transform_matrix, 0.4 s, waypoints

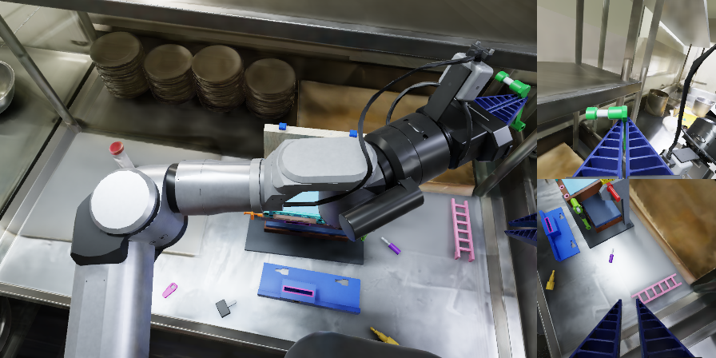R 446 -335 217, 26 56 -79, 91 -42 0, 20. L 508 -218 467, 61 -79 10, -79 -58 19, 6. Camera 95 54 851, 50 10 -86, 19 -98 0
right matrix: 0.333 0.907 0.257 0.446 0.714 -0.421 0.560 -0.335 0.616 -0.003 -0.788 0.217; gripper: 0.020
left matrix: 0.089 -0.790 0.607 0.508 0.197 -0.583 -0.788 -0.218 0.976 0.190 0.104 0.467; gripper: 0.006

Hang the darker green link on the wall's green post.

right matrix: 0.333 0.907 0.257 0.446 0.714 -0.420 0.560 -0.335 0.616 -0.003 -0.788 0.217; gripper: 0.021
left matrix: 0.142 -0.433 0.890 0.567 0.123 -0.884 -0.450 -0.178 0.982 0.174 -0.072 0.360; gripper: 0.000
